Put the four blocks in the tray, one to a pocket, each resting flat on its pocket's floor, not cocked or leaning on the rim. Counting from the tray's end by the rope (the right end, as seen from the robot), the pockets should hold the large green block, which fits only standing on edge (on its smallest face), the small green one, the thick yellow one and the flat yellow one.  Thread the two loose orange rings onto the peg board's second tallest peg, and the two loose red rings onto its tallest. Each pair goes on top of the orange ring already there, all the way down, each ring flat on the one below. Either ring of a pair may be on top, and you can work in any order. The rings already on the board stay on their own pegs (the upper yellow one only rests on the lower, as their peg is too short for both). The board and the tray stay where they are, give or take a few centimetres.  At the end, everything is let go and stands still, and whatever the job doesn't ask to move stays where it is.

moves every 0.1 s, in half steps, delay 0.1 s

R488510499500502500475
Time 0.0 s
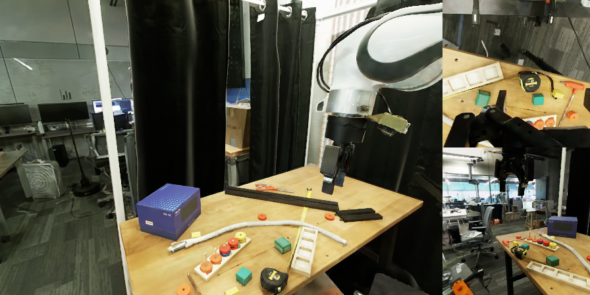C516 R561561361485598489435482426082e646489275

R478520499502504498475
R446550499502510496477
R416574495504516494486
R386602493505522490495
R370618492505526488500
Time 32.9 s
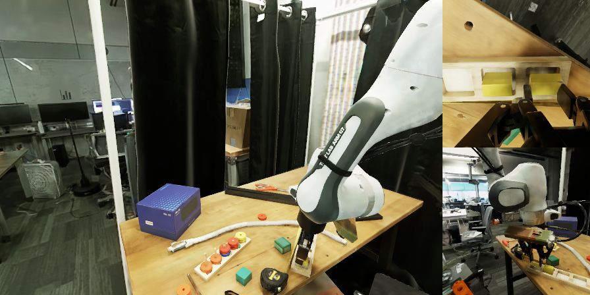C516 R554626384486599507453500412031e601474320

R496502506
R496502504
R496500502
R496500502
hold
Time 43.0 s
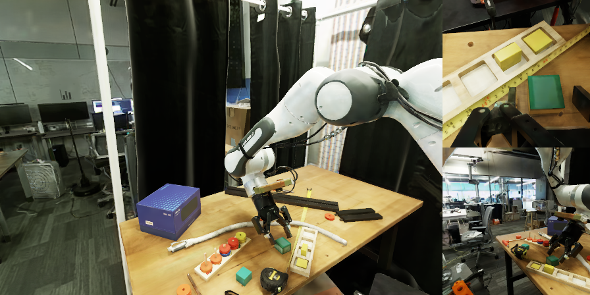C516 R547626402533569436411501455063e573507363

R494522506
R496520504
R496514502
R498508502
hold
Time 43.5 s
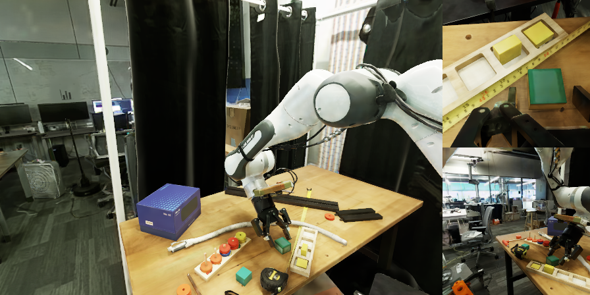C516 R546629402533570437411500454063e573507363

hold
R498496502
R498496502
R498496502
R498496502
R498496502
R500496502
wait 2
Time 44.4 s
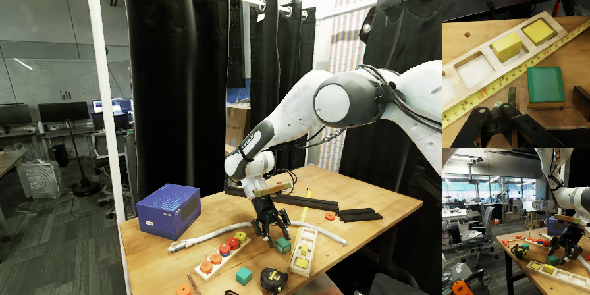C516 R546629402532571437411500454063e573508363

hold
hold
R502498500500500500460
R502498500500500500460
R502498500500500500460
R500498498500500500460
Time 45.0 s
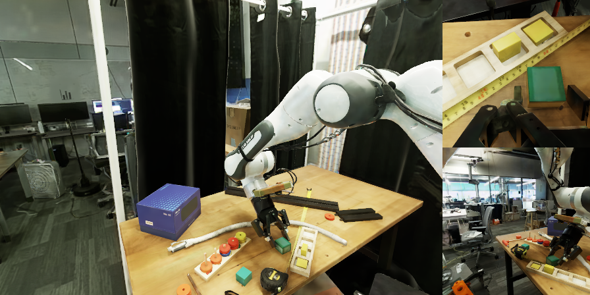C516 R546629403532571437411500454043e573508363

R500498498500500500460
R500498498500500500462
R500498498500500500462
R500498498500500500462
hold
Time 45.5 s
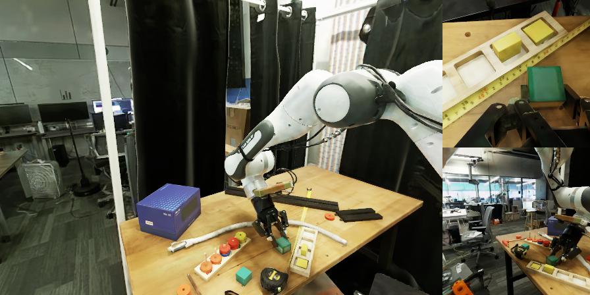C516 R546629403532571437411500454038e573506363

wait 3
R502484498
R502470498
R504430496
R506394492
R534396504519490513490
R563412518540480528490
R593450527555468545490
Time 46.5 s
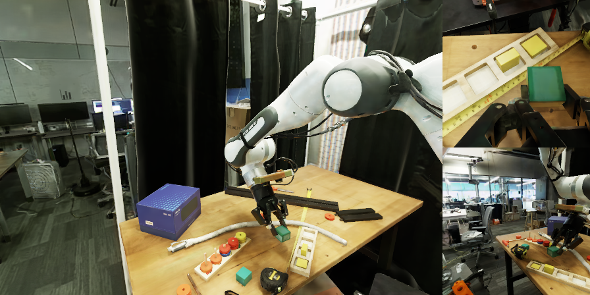C516 R546615406530577443413498451038e579498356

R613480525563462556490
R623498519562458564490
R623508515560456568490
R608510510552458565490
R588508507546464563490
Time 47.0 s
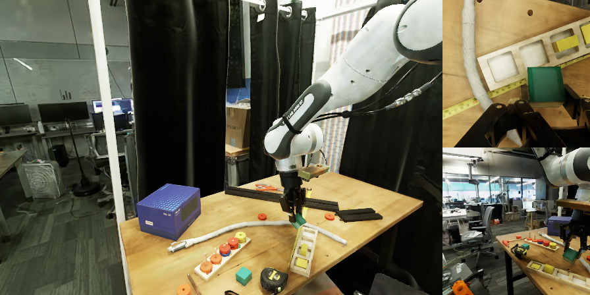C516 R565614415502598481430487429038e596480338

R560506506539472552490
R538506506535478546490
R520504507534484540490
R510506509534488536490
R508506508534492534490
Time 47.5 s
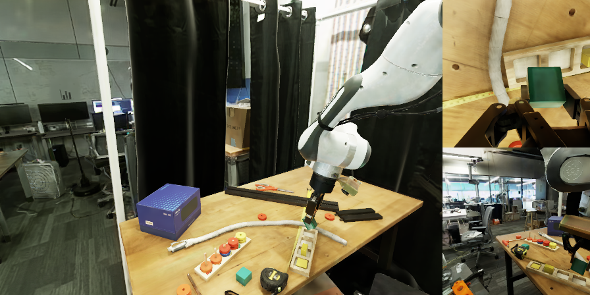C516 R572616416470595500444483419038e604476330

R508506508532496534490
R510504509532498534490
R511504511532498532490
R511506511532498532490
R508506508530496534490
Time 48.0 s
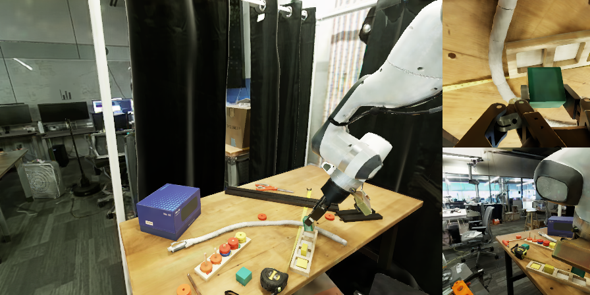C516 R572617416448584518448486416038e605476330

R505508510528496532490
R507512510524498529490
R510518507517498517490
R510522501510498509490
R508518500506498502490
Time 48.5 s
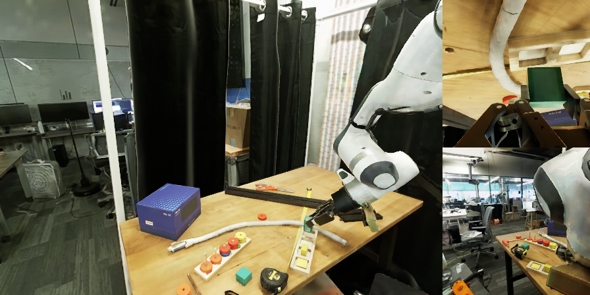C516 R572619416435571528451488414038e606477333

R504512502
R504508504
R504508504
R506508504
R506508504
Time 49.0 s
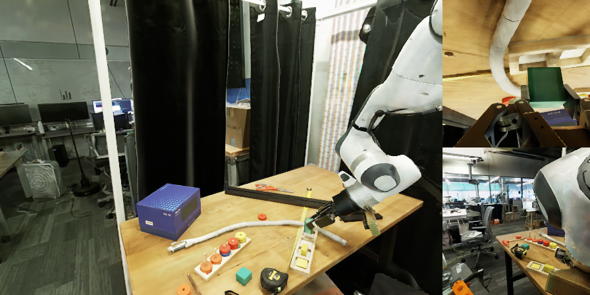C516 R572619416434570528451489413038e606477334

R504506504
R502504504
R498502504
R496500504
R496498506
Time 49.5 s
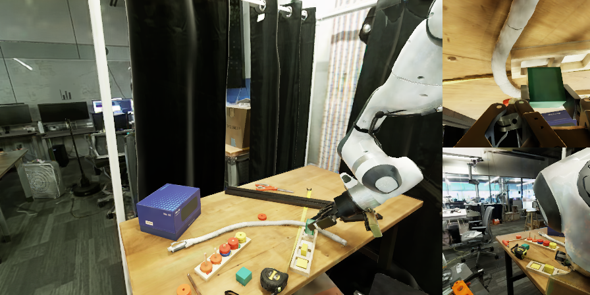C516 R573620416434570528452490413038e606478335

R498498504
hold
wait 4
R502506500
R504512500
R504512500
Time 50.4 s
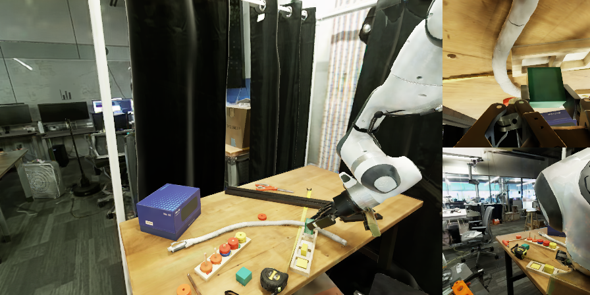C516 R573620416434570528452490413038e606478335

R504514502498500498490
R502514502
R502512504
R502512504498498498490
R500508506
